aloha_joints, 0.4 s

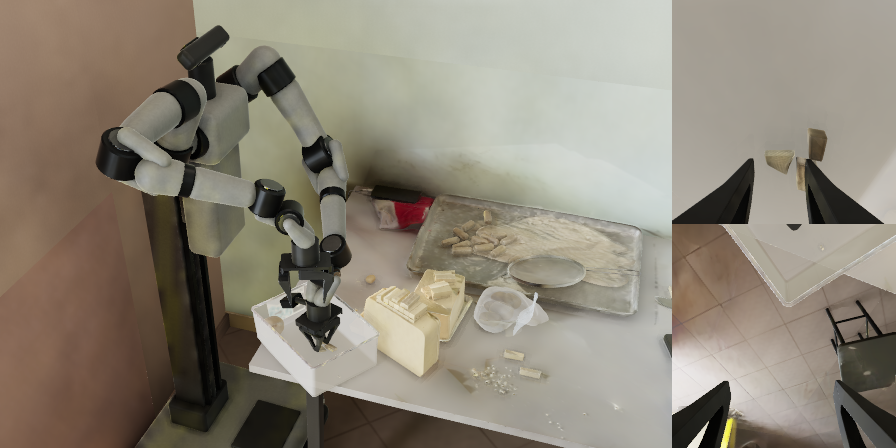R joints -70 85 -75 -124 -15 11 -70, 359 -296 274, 7 -13 -99, 92 38 1, 66. L joints -37 -9 -74 -63 -69 -39 -66, 337 -168 26, 4 -1 -100, 33 94 1, 32. Camera 849 -1448 1317, -29 77 -56, 94 35 0
[-0.643, -0.156, -1.295, -1.092, -1.205, -0.684, -1.155, 0.36, -1.223, 1.487, -1.306, -2.170, -0.266, 0.188, -1.214, 0.73]

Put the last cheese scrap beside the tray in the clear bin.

[-0.808, 0.001, -1.263, -1.424, -0.914, -0.637, -1.377, 0.37, -1.223, 1.487, -1.306, -2.170, -0.266, 0.188, -1.214, 0.74]
